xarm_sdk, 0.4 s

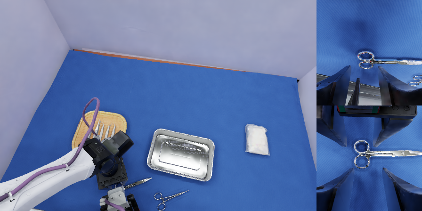R 130 115 39, 74 39 -55, 47 -88 3, 44. L 173 152 36, -6 1 -100, 47 -88 -3, 42. Camera 143 -1 749, 45 7 -89, 17 -99 0
right.set_servo_cartesian([129.7, 114.9, 38.7, 177.3, -56.9, 30.7])
right.set_gripper_position(429)
left.set_servo_cartesian([173.4, 152.1, 36.5, -178.1, 2.9, 28.5])
left.set_gripper_position(414)

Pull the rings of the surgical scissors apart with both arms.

right.set_servo_cartesian([138.9, 132.5, 29.9, 178.5, -57.2, 30.4])
right.set_gripper_position(421)
left.set_servo_cartesian([179.0, 151.5, 24.1, -179.3, 2.6, 28.8])
left.set_gripper_position(419)
